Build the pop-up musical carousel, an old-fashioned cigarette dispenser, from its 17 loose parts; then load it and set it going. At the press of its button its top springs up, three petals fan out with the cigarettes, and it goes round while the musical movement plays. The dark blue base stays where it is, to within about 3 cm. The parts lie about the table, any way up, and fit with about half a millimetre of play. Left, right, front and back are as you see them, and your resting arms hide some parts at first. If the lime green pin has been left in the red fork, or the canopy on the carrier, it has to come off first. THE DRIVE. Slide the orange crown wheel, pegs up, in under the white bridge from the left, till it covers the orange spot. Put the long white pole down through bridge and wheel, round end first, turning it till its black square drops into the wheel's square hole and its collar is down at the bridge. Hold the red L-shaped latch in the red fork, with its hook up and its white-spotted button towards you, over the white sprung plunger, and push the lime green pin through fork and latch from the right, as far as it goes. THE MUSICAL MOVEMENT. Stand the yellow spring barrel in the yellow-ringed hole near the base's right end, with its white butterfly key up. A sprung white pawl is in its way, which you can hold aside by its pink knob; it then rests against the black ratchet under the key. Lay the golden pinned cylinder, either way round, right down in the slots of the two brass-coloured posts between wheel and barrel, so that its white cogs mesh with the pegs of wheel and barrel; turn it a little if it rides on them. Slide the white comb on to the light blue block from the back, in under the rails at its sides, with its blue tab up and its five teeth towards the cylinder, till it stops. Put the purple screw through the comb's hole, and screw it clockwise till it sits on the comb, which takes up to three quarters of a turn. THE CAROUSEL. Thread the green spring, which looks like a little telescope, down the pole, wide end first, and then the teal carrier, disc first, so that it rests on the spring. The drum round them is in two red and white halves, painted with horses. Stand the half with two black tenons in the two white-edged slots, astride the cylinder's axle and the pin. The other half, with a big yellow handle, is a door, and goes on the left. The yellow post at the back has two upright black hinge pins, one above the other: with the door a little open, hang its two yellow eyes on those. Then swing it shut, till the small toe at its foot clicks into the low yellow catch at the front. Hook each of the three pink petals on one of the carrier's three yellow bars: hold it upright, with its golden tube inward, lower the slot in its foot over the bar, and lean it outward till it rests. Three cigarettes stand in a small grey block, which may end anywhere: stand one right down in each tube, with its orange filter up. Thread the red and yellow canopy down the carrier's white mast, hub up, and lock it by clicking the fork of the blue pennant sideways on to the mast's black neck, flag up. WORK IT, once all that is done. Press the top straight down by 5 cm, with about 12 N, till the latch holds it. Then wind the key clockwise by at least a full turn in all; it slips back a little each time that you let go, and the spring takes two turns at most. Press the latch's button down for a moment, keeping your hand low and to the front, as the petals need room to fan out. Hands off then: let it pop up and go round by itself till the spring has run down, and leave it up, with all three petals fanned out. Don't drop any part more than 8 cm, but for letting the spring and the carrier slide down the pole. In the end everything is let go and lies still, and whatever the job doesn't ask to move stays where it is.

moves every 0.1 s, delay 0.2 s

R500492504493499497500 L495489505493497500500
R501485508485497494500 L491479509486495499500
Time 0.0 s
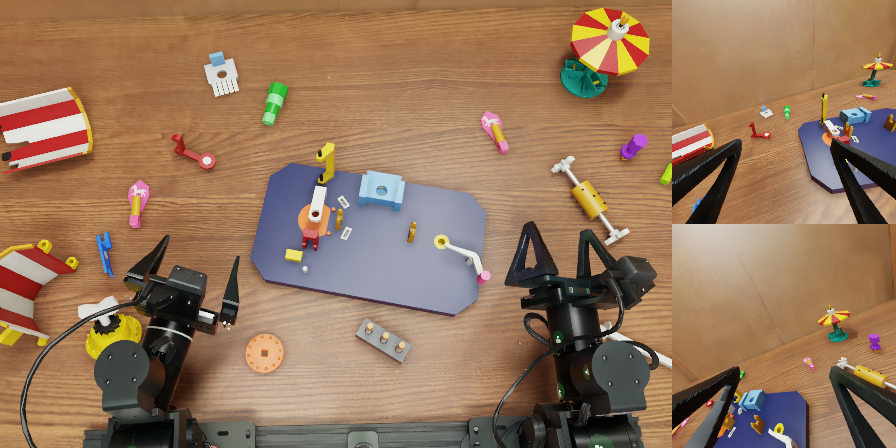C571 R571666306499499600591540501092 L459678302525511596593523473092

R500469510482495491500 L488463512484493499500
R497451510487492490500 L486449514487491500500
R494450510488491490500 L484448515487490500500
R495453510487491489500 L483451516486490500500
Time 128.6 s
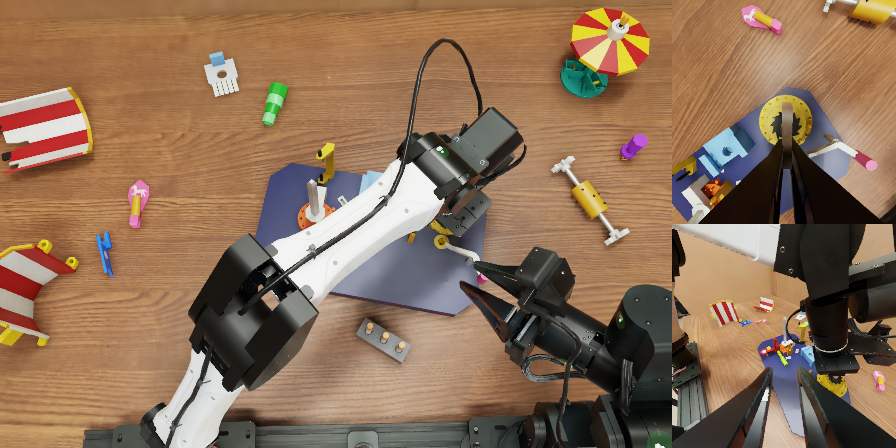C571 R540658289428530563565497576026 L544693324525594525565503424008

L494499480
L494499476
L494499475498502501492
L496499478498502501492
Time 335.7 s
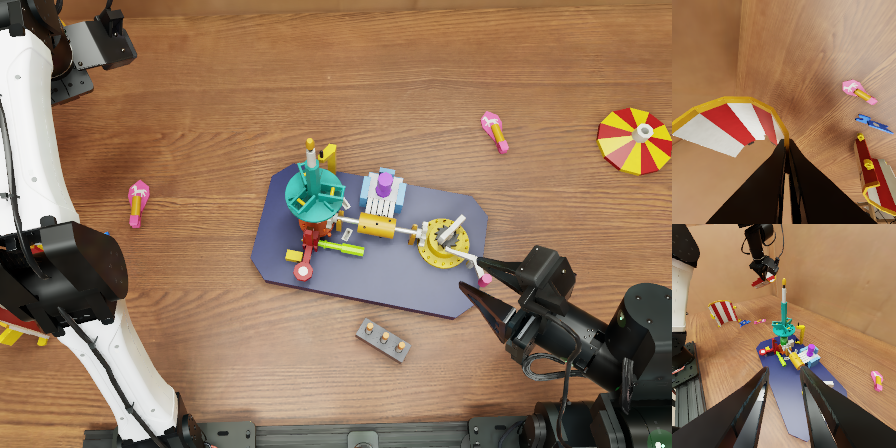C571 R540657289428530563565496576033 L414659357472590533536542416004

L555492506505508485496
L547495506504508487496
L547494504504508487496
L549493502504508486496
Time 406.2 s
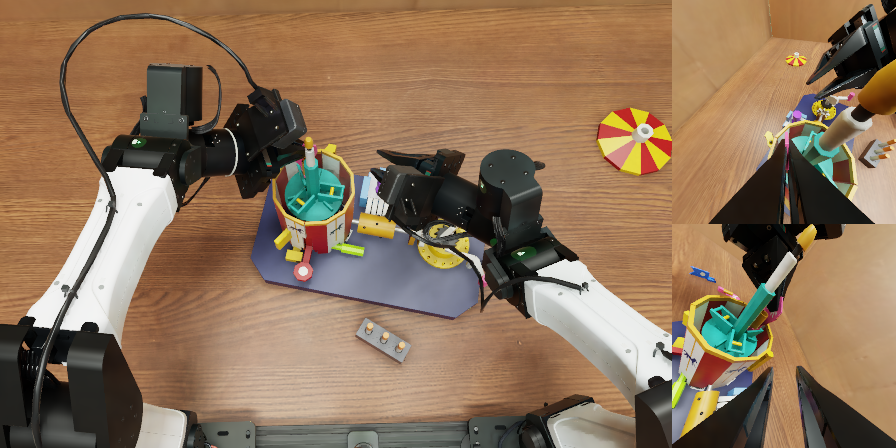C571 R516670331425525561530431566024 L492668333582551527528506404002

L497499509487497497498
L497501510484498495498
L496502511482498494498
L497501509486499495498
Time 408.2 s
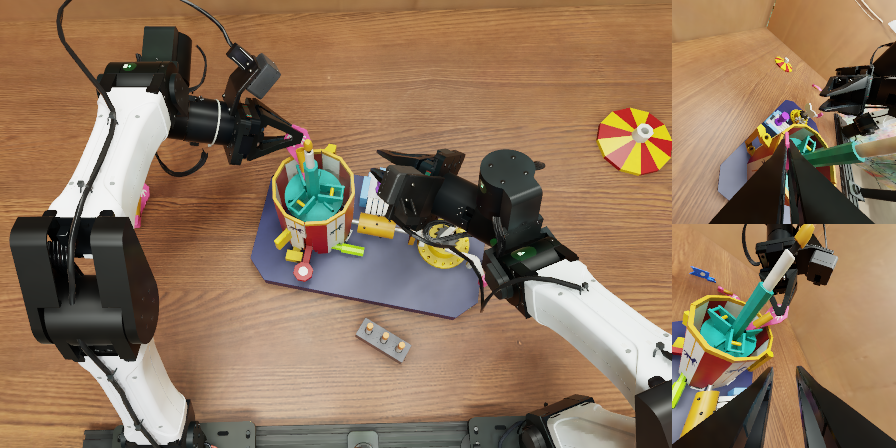C571 R516670331425525561530431566024 L489671340590543505527452416002

L501497503503501502508
L503489503505501499500
L503490502504501499500
L503490501503501499500
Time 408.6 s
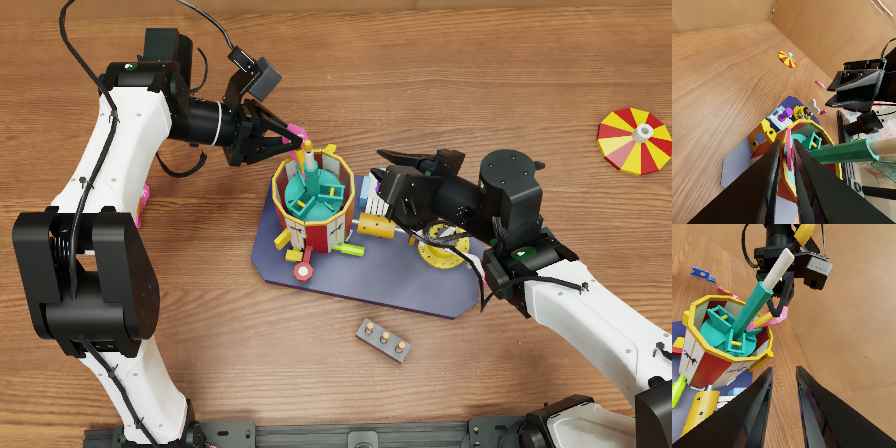C571 R516670331425525561530431566024 L488673340589546504529452417014

R514504498495504499500 L497487501503501498500
R527508496490509498500 L491484500502500498500
R538507494488512498500 L488484501503501497500
R541506496488513498500 L484486502503500497500
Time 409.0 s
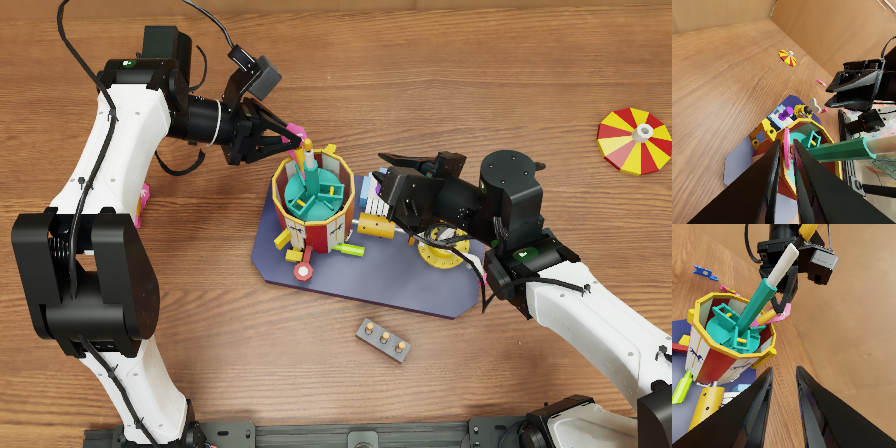C571 R520672330427531561530435570024 L488672339588548503529453417014

R531504498492510499500 L487489504504500497500
R530506497491510499500 L489490503503500497500
R535510495488511498500 L488488502503500497500
R530507497491510498500 L489489502503500497500
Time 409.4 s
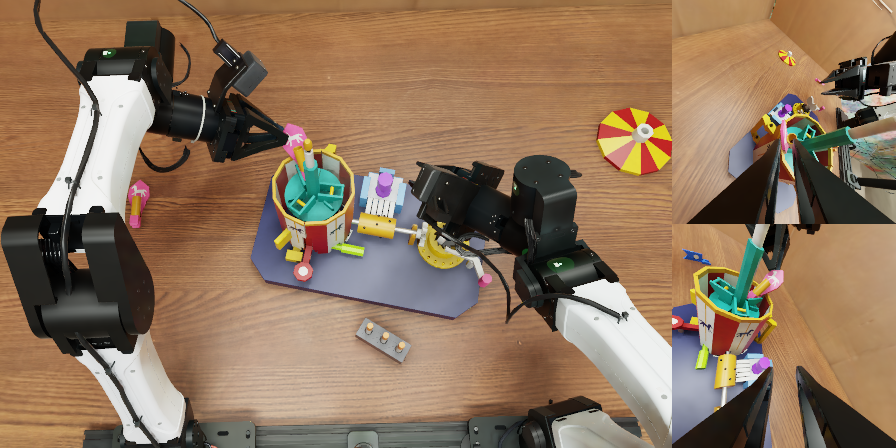C571 R532674327437542565538443573024 L484669339588548503529453416014

R530503498492510498500 L488489500504499497500
R534505497490511498500 L488489497504498497500
R529500500493509498500 L490490497503498498500
R529495502494509498500 L490486483506494499500
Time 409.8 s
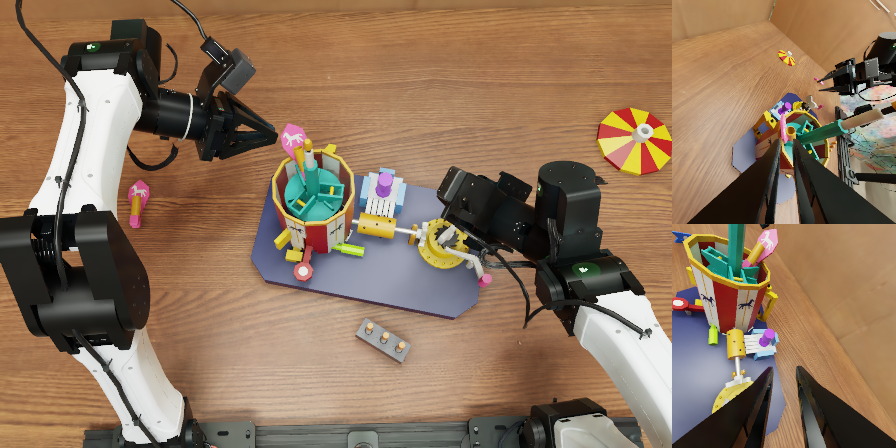C571 R543680323447555564546455577024 L480668339588548504529454416014

R532494502493510498500 L490482469509490501500
R529490506497508498500 L491478466508490500500
R529489507498507497506 L492474463507488500500
R531491504496508496506 L493482462506487500500
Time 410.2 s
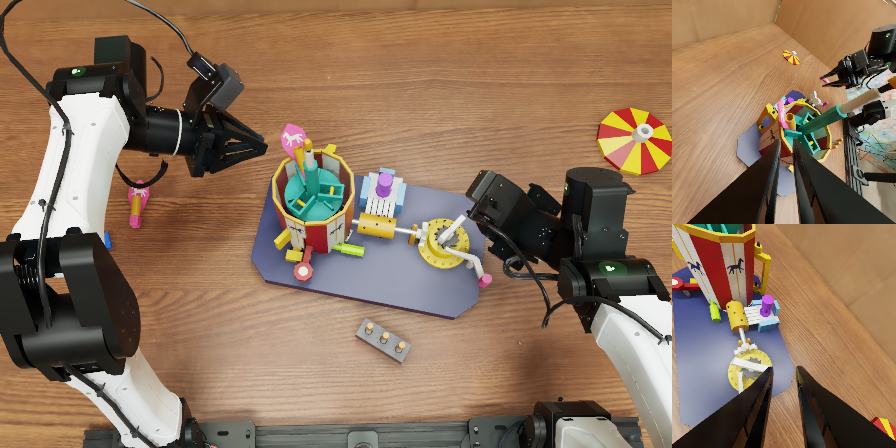C571 R554684320456565562555466576024 L476666333586550514536463414014

R530492505496507496500 L493488461503487500500
R531494505495507496500 L493486460504486501500
R534497505493508495500 L492487459505485501500
R531498505494507495500 L493490462504486500500
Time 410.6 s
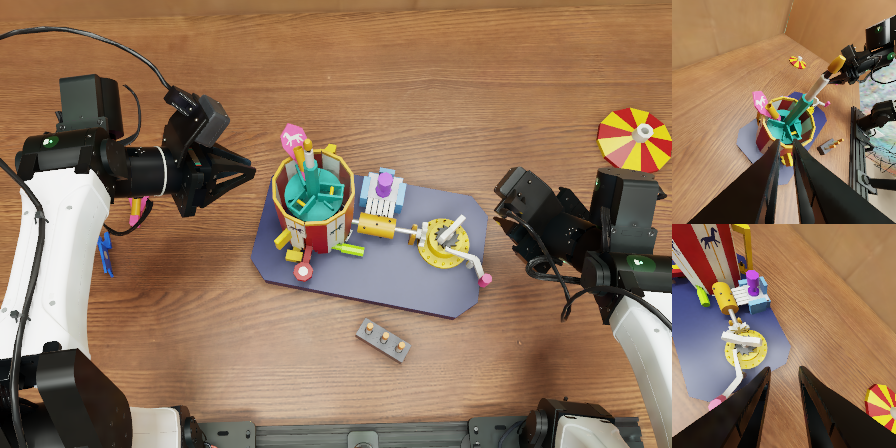C571 R564685318464573559563473573030 L474661321581551529547474415014

R533499505494507495506 L493490462505485500500
R536500504492508495506 L493493461505484500500
R533499505493507495500 L494494464504486500500
R535500505493507495500 L494493465505486500500
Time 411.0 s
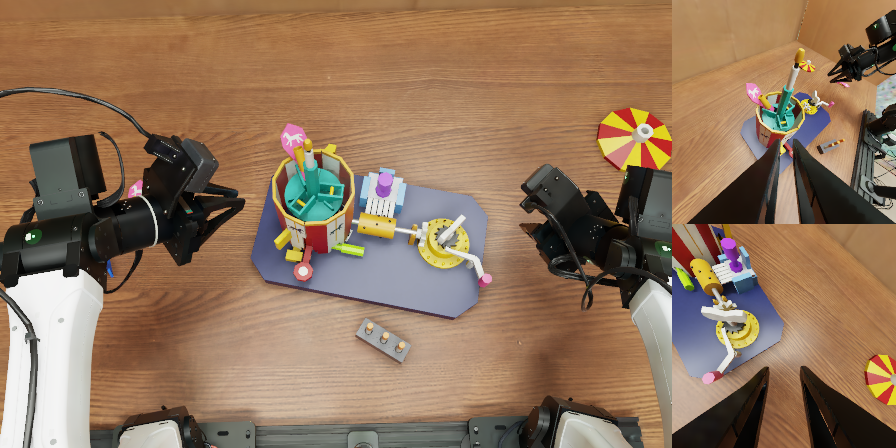C571 R574688316473581552571480568035 L472658308573550545559485421014

R537501503492508495500 L493496463505485501500
R535501504493507495500 L494499466504486500500
R536501503492507495507 L494497465505486500500
R539502502491507495507 L493498464505485500500
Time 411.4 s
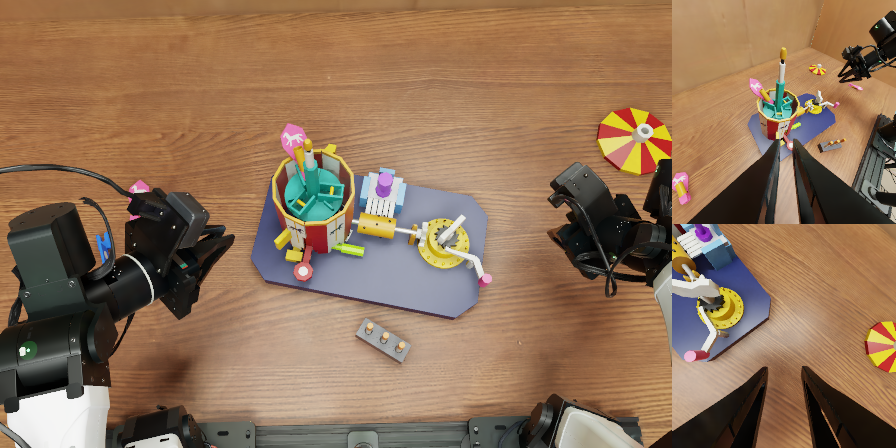C571 R585691314481588544578486562035 L470653296564547561570497429014

R535502503492506495500 L494501468504487500500
R536503503491507495500 L494499468505487500500
R539504501490508495500 L494499465506486501500
R537503502491507495500 L498496471507488502500
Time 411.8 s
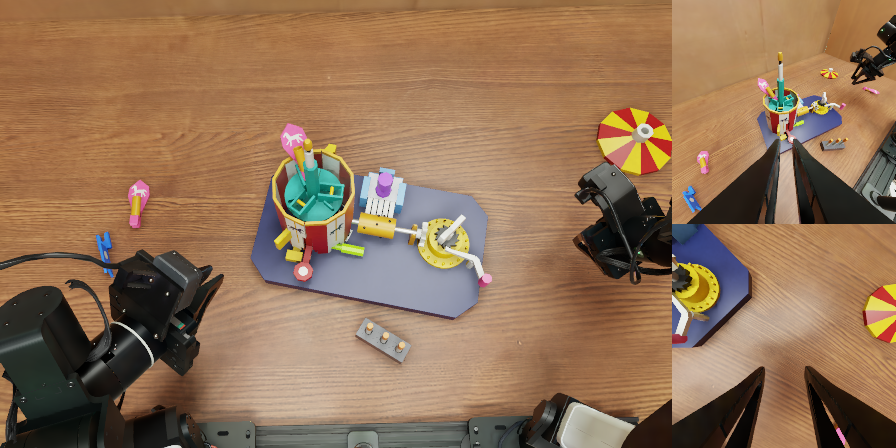C571 R594693311487593533583492555041 L468652284552545573580503441014

R525500504495504496500 L503489484511498502500
R528501504494505496505 L507487492509504501500
R537504501491508496505 L507490497508506500500
R536505501491508496500 L507488500509508501500
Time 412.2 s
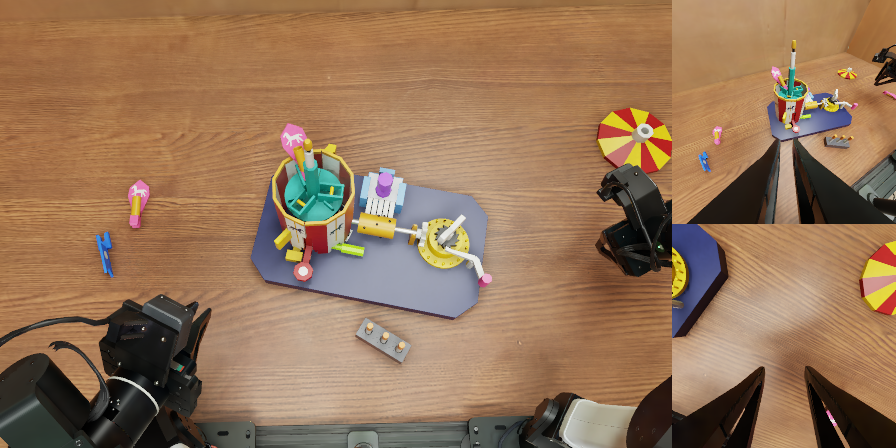C571 R603694310492597525587495549043 L465654276539546580589503455014

R538506499490509495500 L507489501509507501500
R541506499488510495500 L507489501509507501500
R538505500490509496500 L506492499506504499500
R539507499489510495500 L503495499502502498500
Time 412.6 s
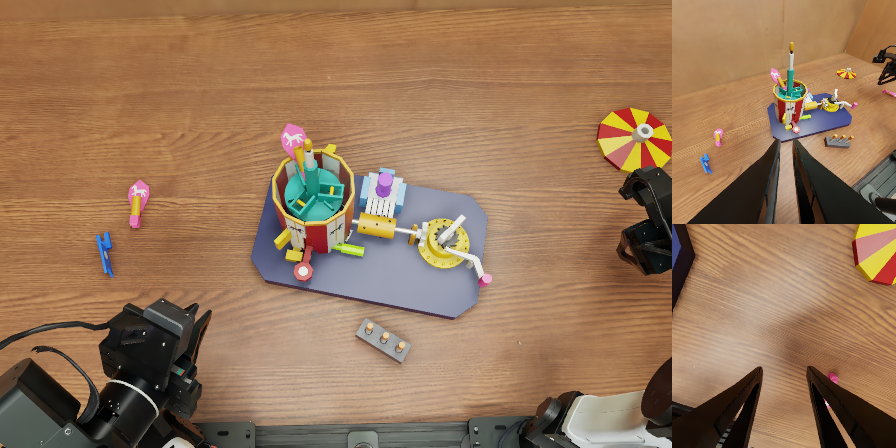C571 R613697308497599513592498540045 L466652276542542580586508450014

R542508497488511495500 L500497500
R538507499490510495500
R539509497489511495500
R538508497489511496500
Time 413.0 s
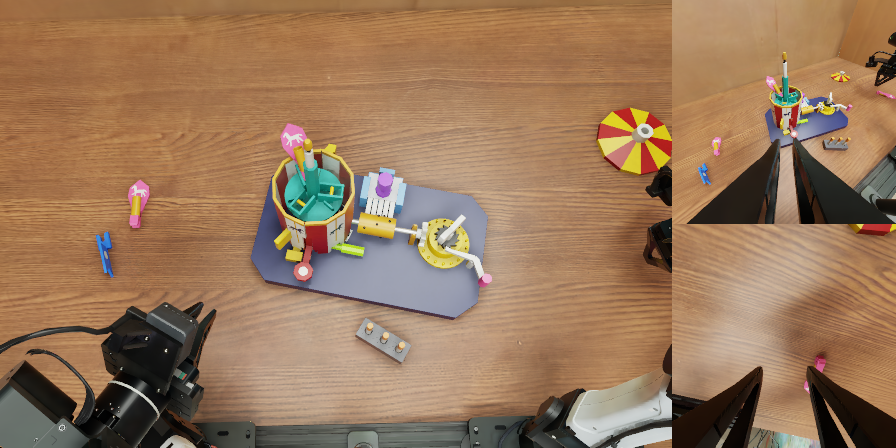C571 R624700306501600500595499530045 L467651276545540580585508448014

R539508498490510496500
R527506499493507496500
R519509500496504497500
R515512501497503497500
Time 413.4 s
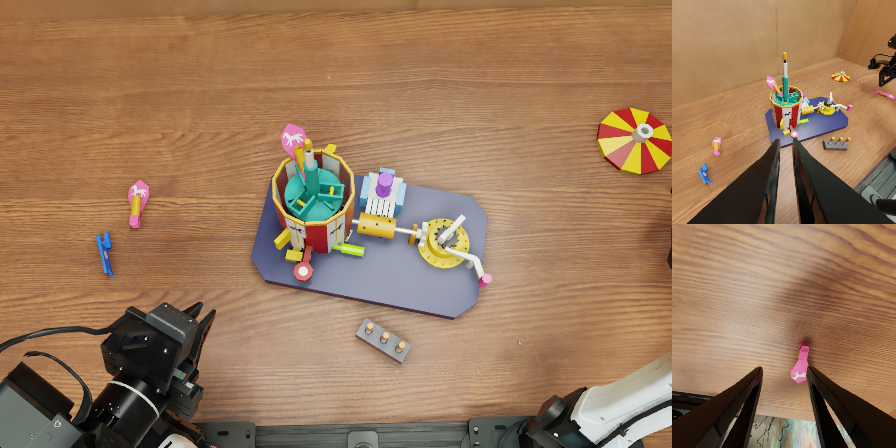C571 R633702304502599489598500520045 L467651276544540580585508449014

R515515502497503498500
R514515501498503499500
R513513502
R512511502499502498500
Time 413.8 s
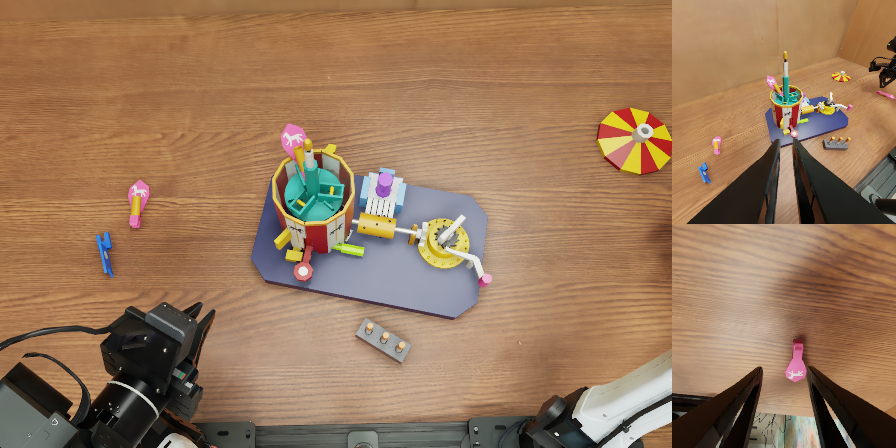C571 R635705303503599485598500518045 L467651276544540580586508449014

R511512502
R510513501
R509514500498501500500
R507512500
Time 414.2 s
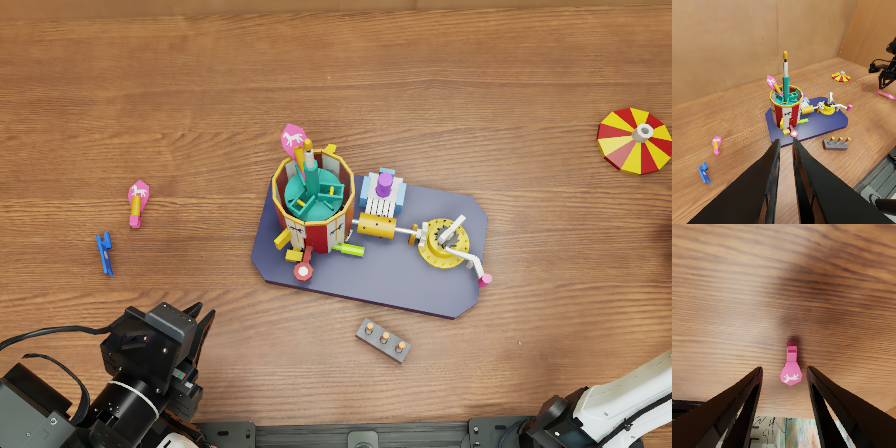C571 R637707303505599485599498517045 L467651276544540580586507449014

R505510501
R505507502
R505507502
R505507502
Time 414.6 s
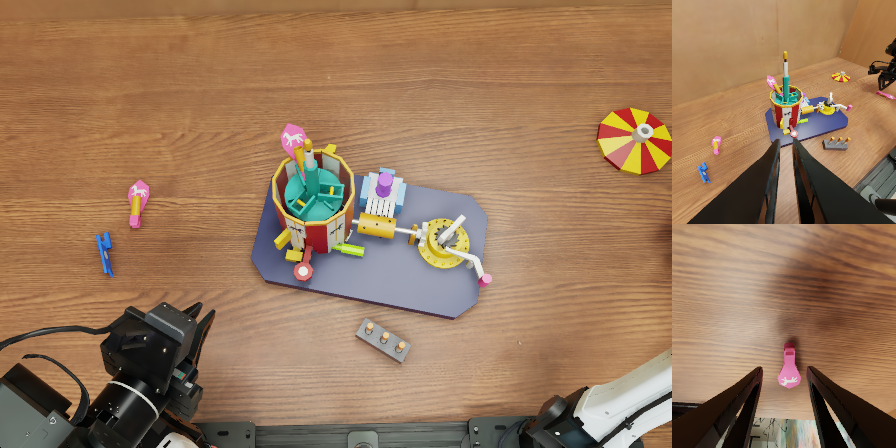C571 R638708302505599484599498516045 L467651276544540580586507449014

R505507502
R504505502
R504501503
R504498503
